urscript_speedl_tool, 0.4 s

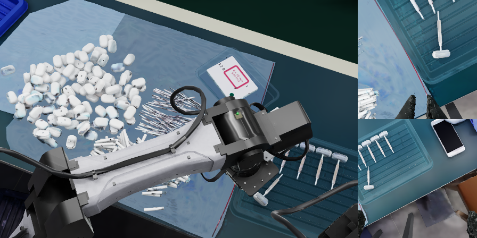R 260 578 62, 38 88 30, 64 -1 -77, 94. L 122 752 227, 18 98 7, 62 -6 -78, 13. Camera 890, 0 91 41, 100 0 0

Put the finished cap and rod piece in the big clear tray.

speedl(in_tool([0.000, 0.000, 0.000, 0.00, 0.00, 0.00]), a=5) # right
rq_move(0) # right
speedl(in_tool([0.002, -0.001, -0.001, -0.01, 0.00, 0.00]), a=5) # left
rq_move(220) # left
